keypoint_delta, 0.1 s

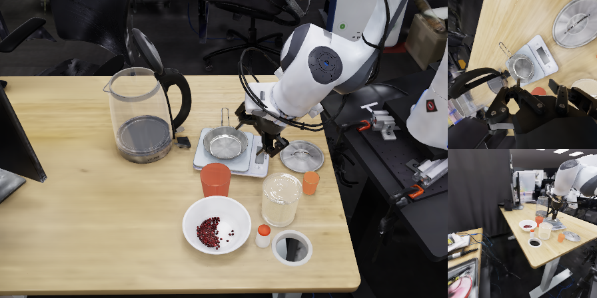R 65 750 743, -34 88 32, 63 47 -62, 77. Camera 874, 0 73 69, 100 0 0

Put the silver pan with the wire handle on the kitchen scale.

R504496503493495507510505494
